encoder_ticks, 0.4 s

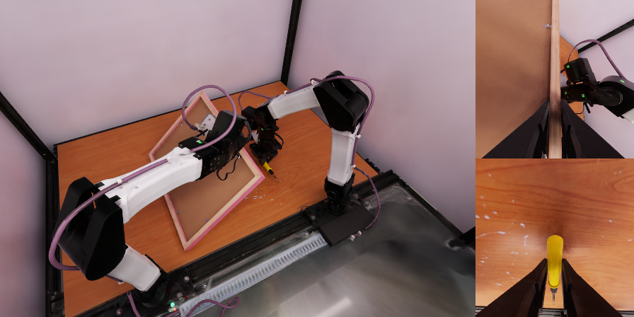R joints 24 103 61 -50 0 23, 270 -189 29, -3 -1 -100, 1 -100 1, 18. L joints -63 83 65 -20 -21 -69, 243 -46 234, 65 -50 -57, 1 -75 66, 15. Camera -250 178 782, 59 -29 -76, -44 -90 0
2317,3218,2745,1477,2051,2308,18,1328,2992,2785,1826,1806,1259,15

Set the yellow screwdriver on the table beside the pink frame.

2316,3231,2726,1516,2048,2306,0,1328,2992,2785,1826,1805,1259,0
